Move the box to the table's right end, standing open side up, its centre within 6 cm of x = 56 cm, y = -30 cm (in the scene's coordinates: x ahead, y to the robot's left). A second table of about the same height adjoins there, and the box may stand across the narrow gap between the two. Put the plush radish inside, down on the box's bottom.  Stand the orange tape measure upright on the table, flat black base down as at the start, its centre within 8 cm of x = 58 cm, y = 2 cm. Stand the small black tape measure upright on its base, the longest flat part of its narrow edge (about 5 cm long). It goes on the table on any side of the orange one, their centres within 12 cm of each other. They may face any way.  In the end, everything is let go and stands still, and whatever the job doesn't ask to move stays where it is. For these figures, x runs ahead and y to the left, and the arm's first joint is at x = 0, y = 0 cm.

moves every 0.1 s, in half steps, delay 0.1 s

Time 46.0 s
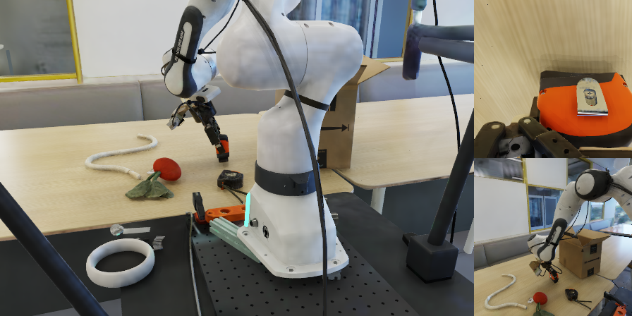C521 R490610566542591502496499600078e504468489

R496490481498504506490
R502490489498504506490
R504492491498504506490
R504492491497506505490
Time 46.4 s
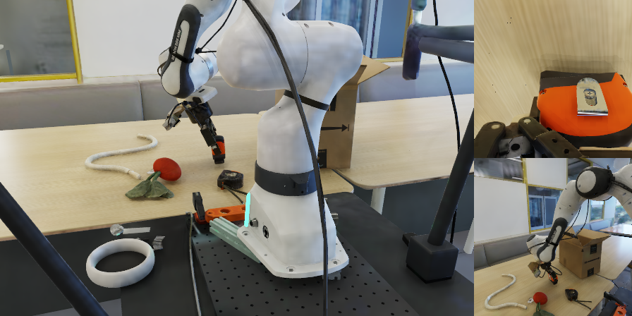C521 R490610564541591502496499600078e504466488

R503492492498504503490
R501494496
R499496497
hold
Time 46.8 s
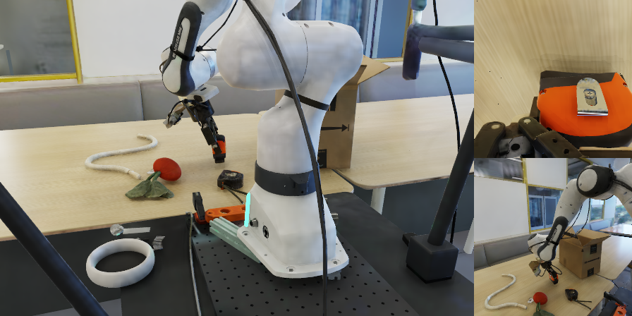C521 R490608564540592501499500600078e504466487

hold
hold
hold
hold
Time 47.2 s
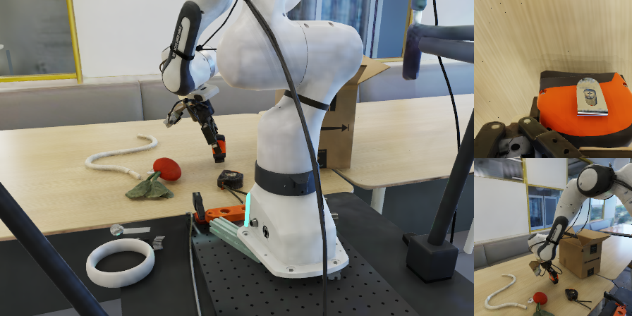C521 R490608563539592501498500600078e504465487

R497514501
R497528501
R497532501
R498536503
R499530504
R500524507
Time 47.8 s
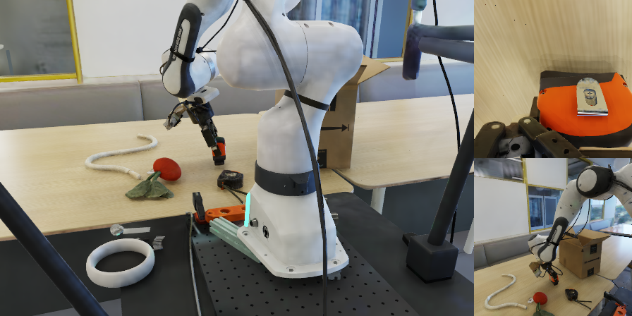C521 R490611562539592500497501600078e504466488

R501518510
R499514512
R499514512
R499514512
R501512513
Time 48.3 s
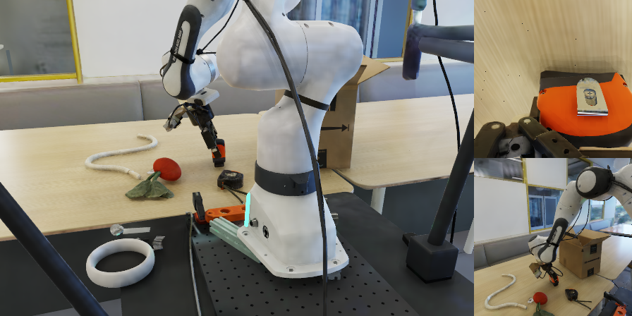C521 R490612562539592500497501600078e504467488

R501510513
R501506513
R501502510
R498500506
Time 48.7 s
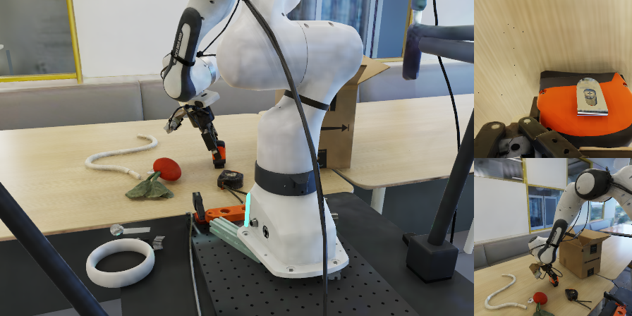C521 R490613563539592500498501600078e504468489

hold
hold
hold
hold
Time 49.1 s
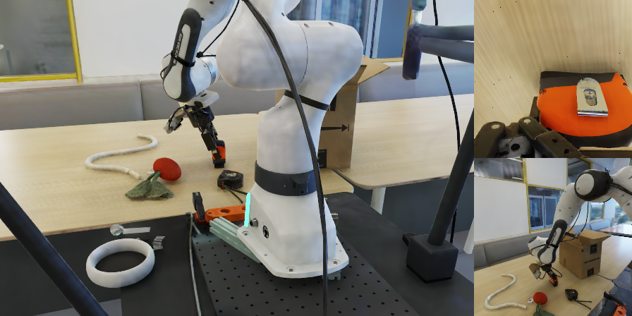C521 R490613564539592501498500600078e504468489

hold
R502498497
R502498497
R502498497
R502498497
R502498497500500500514
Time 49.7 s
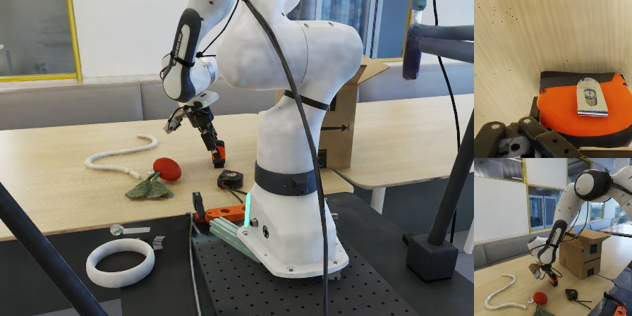C521 R490613564539592501498500600078e503468489

R502498497500500500511
R502498497500500500511
R502498497500500500505
R502498497
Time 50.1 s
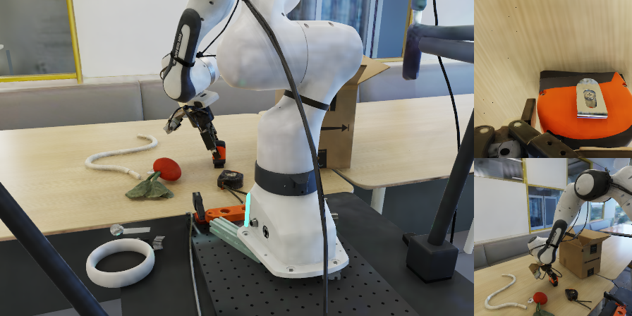C521 R490613564539592501498500600088e503468489

hold
R501498496
R501498496
R501498496
R501498496
R501500496
R501500496
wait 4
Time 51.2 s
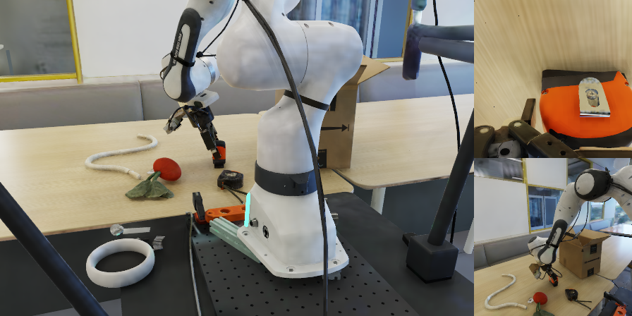C521 R490613563539592501498500600088e503468489

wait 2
R492476502
R483452501
R469414499
R459386492
R470382459493504517500
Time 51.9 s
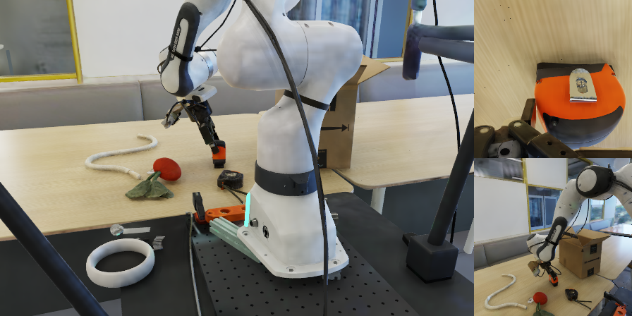C521 R487604565540592503498498600088e505463485

R485390425491506532500
R518410385487510552500
R542424360487512566500
R559432345491514571500
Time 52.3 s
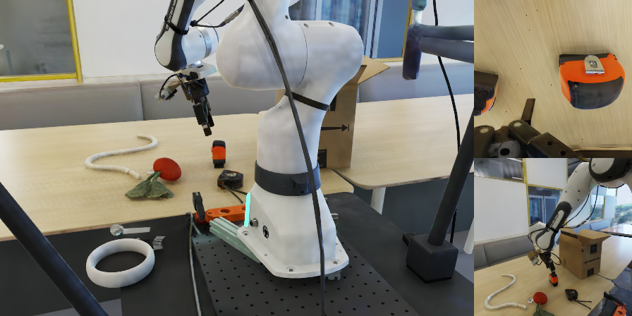C521 R485591554521598496504503600088e511451472

R565434339497514570500
R568436339505510561500
R569440342511508553500
R569462363518510545500
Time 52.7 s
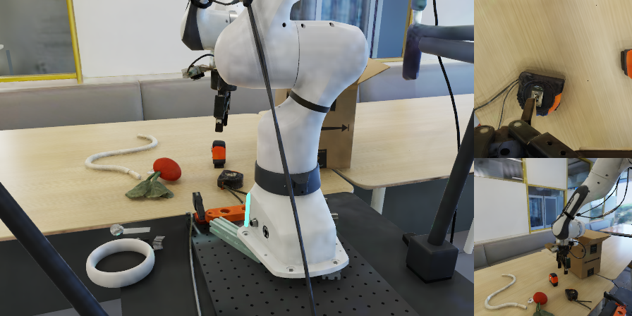C521 R494583530486599492510510599088e522440452

R571482386522512543500
R566530433525520545500
R561570473526528551500
R548590508524528547500
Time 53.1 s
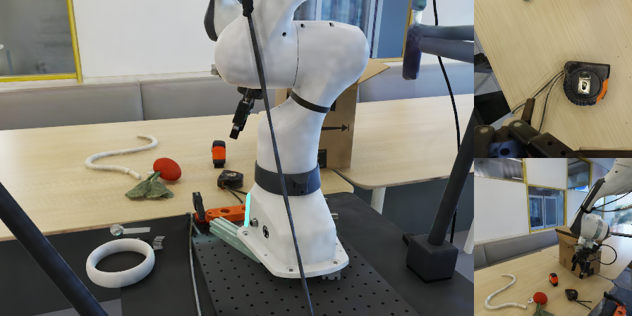C521 R504584514462592503519504598088e525436439

R540604531520526542500e510536662
R530586539514518526500e506534648
R516562544507508514500
R503532550504502508500
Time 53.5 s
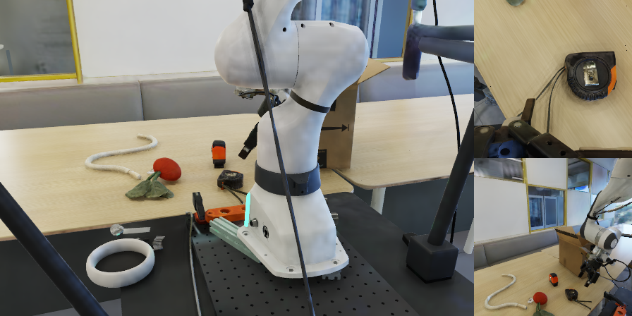C521 R509596512449585514529502596088e527438448

R495510552506500506500
R494502546506500506500
R494500542506500506500
R496502531504502505500
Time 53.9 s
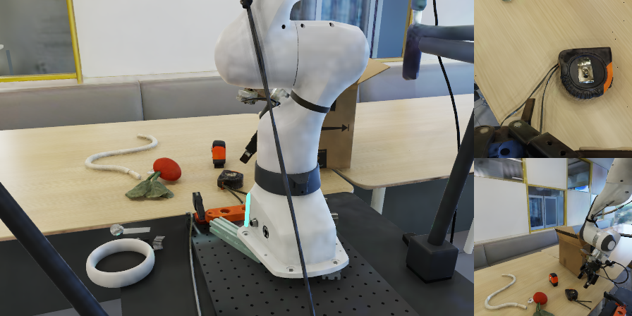C521 R509596516447584515529501596088e527440454

R500506519
R500506507
R500504500
hold
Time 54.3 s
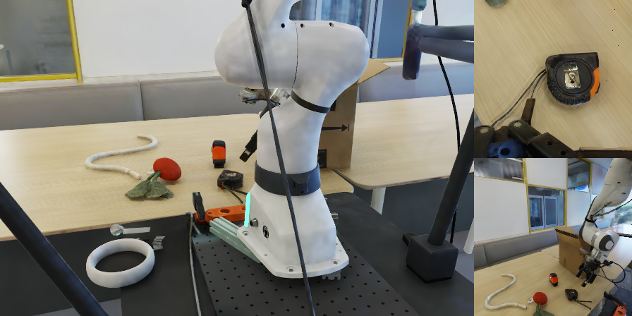C521 R509597518446583516530501595088e527441456

R497498498
R498496499
R499496497
R501496498
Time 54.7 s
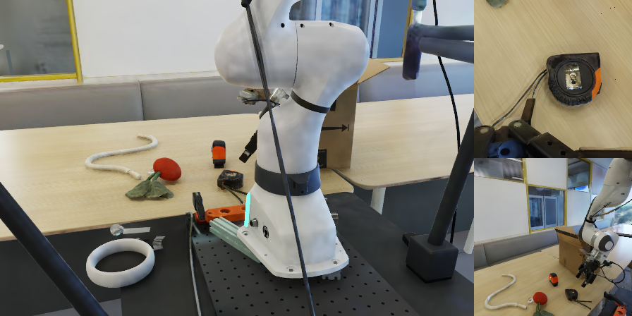C521 R508597518446583516530501595088e527441458

R501496498
R501496498
R501496498
R501496498
R482520505
R465546510
R452568514502498501500
R451588516
R453600517499494502500
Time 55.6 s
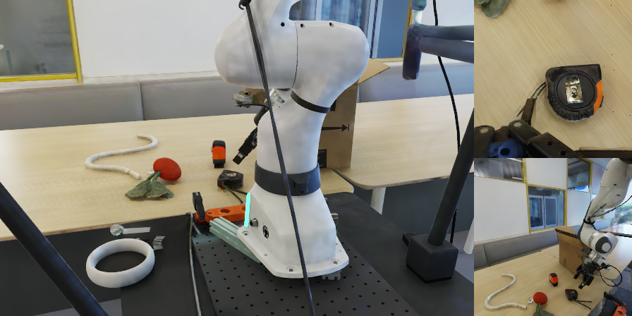C521 R502601520444581519532499595088e525444463

R455606518499494502500
R463594516
R470580513498496503500
R479556510
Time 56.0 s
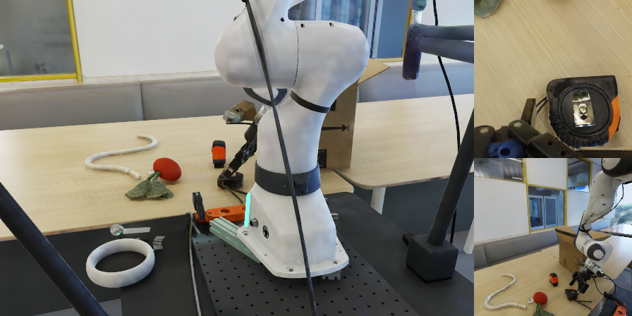C521 R497612521443580518531500595088e523450474

R488536507
R494524506
R496516502
R496512502
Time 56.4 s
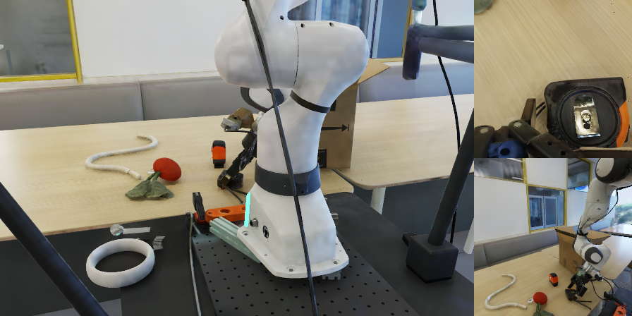C521 R496615522442579518530501595088e523453479

R496514499
R497514498
R498512499
R501508498
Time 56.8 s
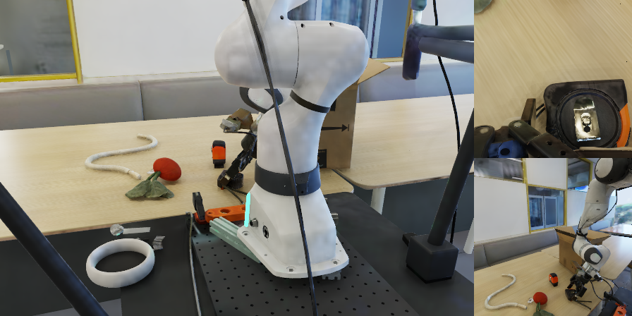C521 R495616522442579517529501596088e522454480

R504504501
R506500502
R503498502
R502496501
